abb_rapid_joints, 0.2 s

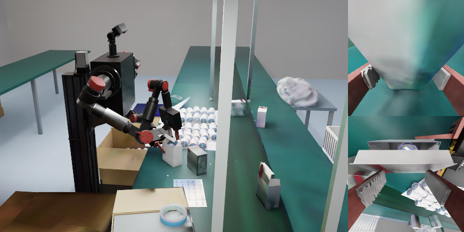R joints 145 -98 -124 -101 -144 -135 20, 348 -127 155, 16 13 -98, -64 77 0, 61. L joints -59 -112 146 -97 26 24 12, 315 -106 60, 60 -73 -34, -77 -64 0, 57. Camera 530 -1771 871, -10 93 -34, 99 11 0
T_ROB_R: MoveAbsJ [144.8,-98.5,-123.9,-101.2,-144.0,-134.5,19.7], vmax, fine, tool0;
T_ROB_R: g_MoveTo 60.9;
T_ROB_L: MoveAbsJ [-58.9,-111.6,145.8,-97.3,26.0,24.4,11.8], vmax, fine, tool0;
T_ROB_L: g_MoveTo 57.3;

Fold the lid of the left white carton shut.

T_ROB_R: MoveAbsJ [143.0,-97.5,-124.0,-103.1,-144.0,-134.7,19.8], vmax, fine, tool0;
T_ROB_R: g_MoveTo 61.5;
T_ROB_L: g_MoveTo 54.1;
